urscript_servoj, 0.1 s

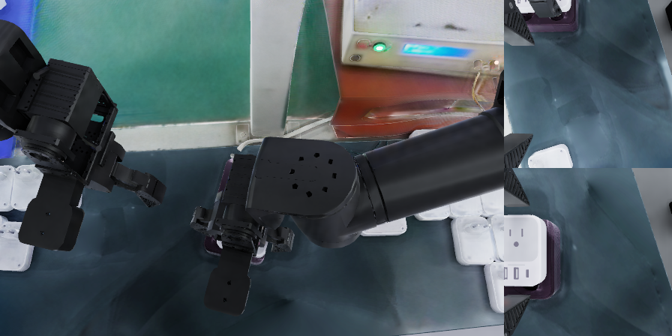R joints -88 -26 110 -124 5 26 73, 284 15 54, -1 0 -100, 26 96 -1, 102. L joints 90 124 89 -110 -5 -49 -89, 341 199 152, 0 0 -100, 26 97 0, 102. Camera 168 3 757, 32 -1 -95, -3 -100 0
servoj([-1.5435, -0.4615, 1.9220, -2.1570, 0.0859, 0.4554, 1.2764]) # right
rq_move(13) # right
servoj([1.5722, 2.1729, 1.5507, -1.9264, -0.0939, -0.8480, -1.5616]) # left
rq_move(13) # left

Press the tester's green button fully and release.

servoj([-1.5659, -0.4734, 1.8965, -2.1805, 0.0638, 0.4642, 1.2981]) # right
rq_move(14) # right
